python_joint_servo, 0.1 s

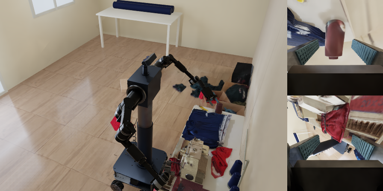R joints -29 23 -53 137 86 -37, 386 -442 70, -13 69 -71, 12 -70 -70, 82. L joints 42 9 -72 -11 -36 119, 578 544 83, 74 -45 -51, 52 85 0, 82. Camera 671 -1574 1574, -33 75 -57, 92 40 0
right.servo_j([-0.501, 0.409, -0.922, 2.391, 1.509, -0.641])
right.gripper.move(0.082)
left.servo_j([0.726, 0.166, -1.255, -0.187, -0.630, 2.083])
left.gripper.move(0.082)

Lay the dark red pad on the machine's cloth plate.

right.servo_j([-0.515, 0.425, -0.899, 2.403, 1.509, -0.657])
right.gripper.move(0.074)
left.gripper.move(0.084)
